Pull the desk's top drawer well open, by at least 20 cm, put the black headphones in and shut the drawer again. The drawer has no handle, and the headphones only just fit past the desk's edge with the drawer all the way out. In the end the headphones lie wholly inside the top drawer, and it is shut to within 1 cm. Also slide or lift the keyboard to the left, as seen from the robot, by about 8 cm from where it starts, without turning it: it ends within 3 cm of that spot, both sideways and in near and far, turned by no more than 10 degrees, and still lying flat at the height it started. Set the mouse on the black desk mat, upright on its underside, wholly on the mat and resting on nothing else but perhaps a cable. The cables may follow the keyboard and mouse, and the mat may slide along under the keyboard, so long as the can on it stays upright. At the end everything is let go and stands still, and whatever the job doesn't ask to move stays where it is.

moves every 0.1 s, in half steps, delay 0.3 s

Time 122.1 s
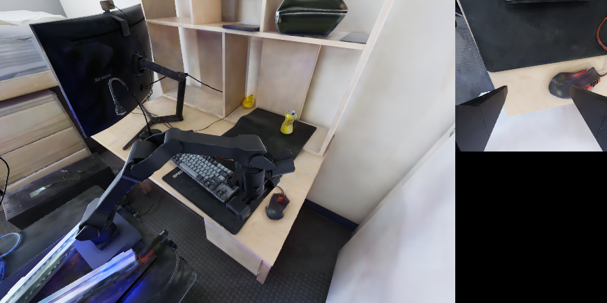C541 R524638340511599503570490571084

R487502524
R496500507
hold
hold
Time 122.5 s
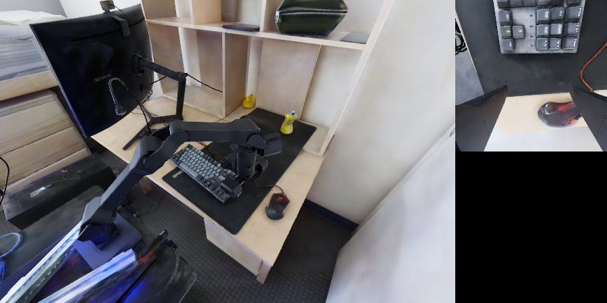C541 R516638355502600501567498574084

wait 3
R500522503
R500546506
R494570511499498499500
R490584513
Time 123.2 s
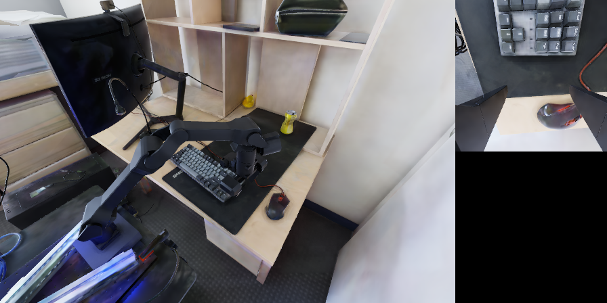C541 R516639356501600501567499574084

R484562515
R480536519
R468514525
R457506533
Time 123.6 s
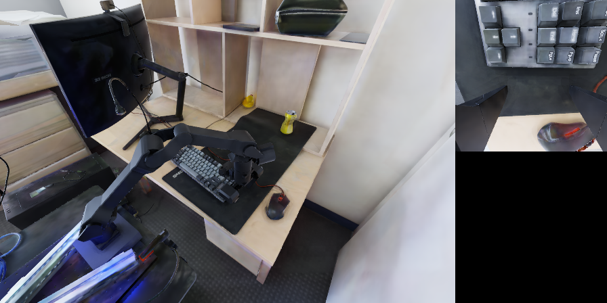C541 R514652358502600500566498575084

R453502534503500500500
R445502538
R443504541
R443504541
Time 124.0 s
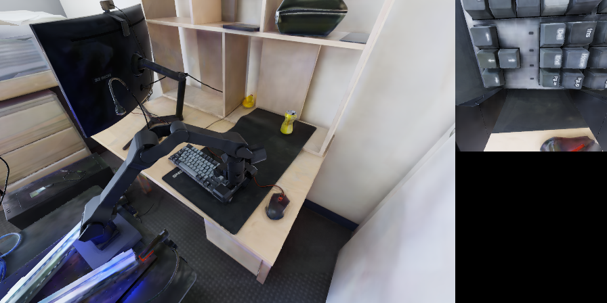C541 R509655362504600499568498574084

R447504537
R453506532
R471504519
R487504510
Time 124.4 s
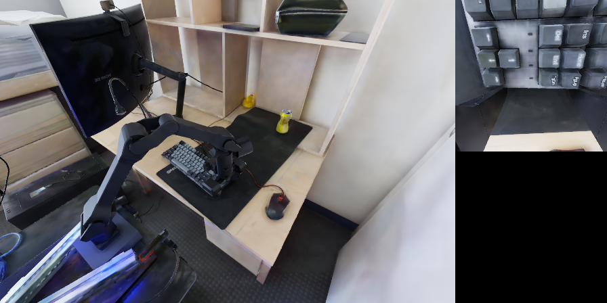C541 R499654369504600499567497574084

R494502506
R494502506
R494502503
R494502503
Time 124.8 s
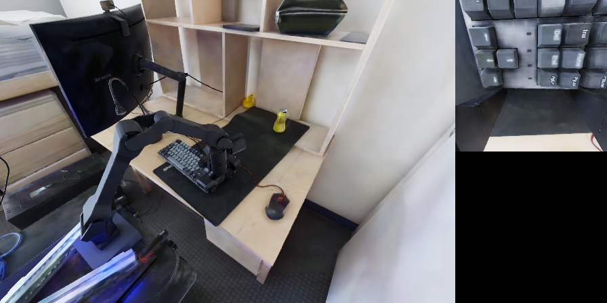C541 R495655372504600499567497574084

R496502501
R494502503
R494502503
R497502503
R496502504
R496502504
R496502501
R507488496501500501500
R521474491
R546442481508516500500
R567420469513532499500
R580418459521554499500
R586428454525568501500
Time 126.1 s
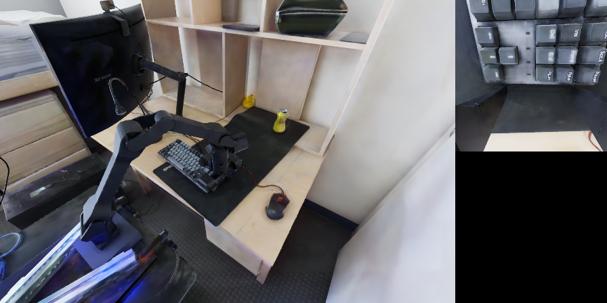C541 R497651371502600501568498573084

R592444445532580502500
R596454438535584502500
R595470431540586504500
R596476427541586505500
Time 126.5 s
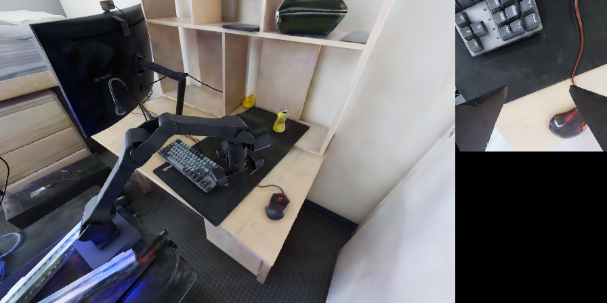C541 R513637364506599515591489541084

R591496427539578506500
R586512428539572506500
R557530459527544505500
R533538482513522502500
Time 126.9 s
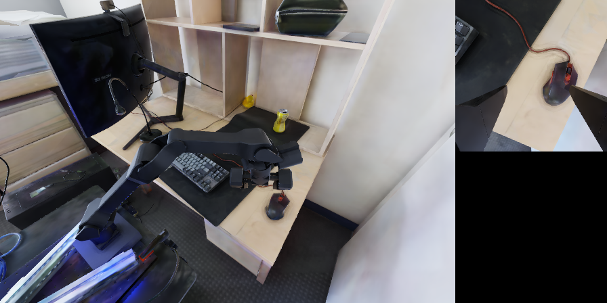C541 R531632350517593533597489479084

R511524500
R504506499
R502498496
R502496496
